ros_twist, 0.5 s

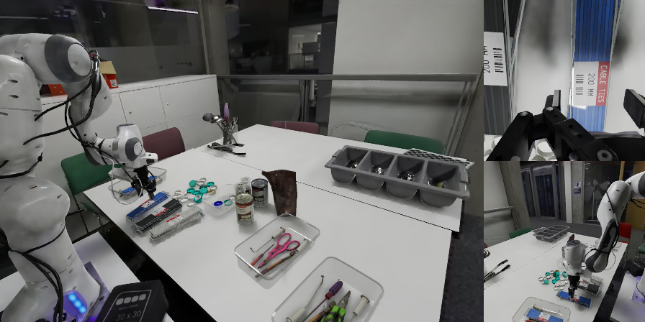R 378 300 59, 0 0 -100, -26 97 0, 69. Camera 27 -674 627, 65 64 -41, 68 -73 -7

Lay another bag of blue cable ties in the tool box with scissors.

twist: {linear: {x: 0.000, y: 0.001, z: 0.000}, angular: {x: 0.00, y: 0.00, z: 0.00}}
gripper: {position: 0.069}
